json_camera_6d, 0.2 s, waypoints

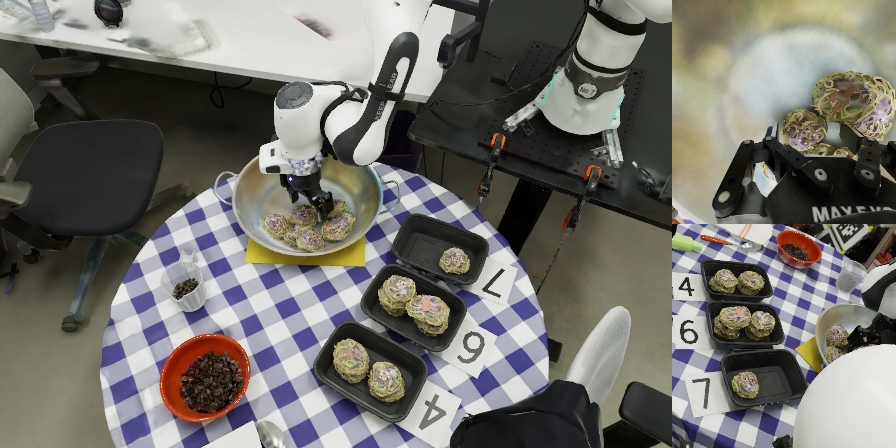R -65 -33 1180, 3 58 81, 76 52 -40, 82. Camera 958, 0 -60 -80
{"arm": {"position": [-0.065, -0.033, 1.180], "rotation": [0.651, -0.628, 0.427, 0.759, 0.515, -0.398], "gripper": 0.082}}

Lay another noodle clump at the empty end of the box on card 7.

{"arm": {"position": [-0.076, -0.018, 1.193], "rotation": [0.656, -0.606, 0.449, 0.755, 0.525, -0.394], "gripper": 0.083}}
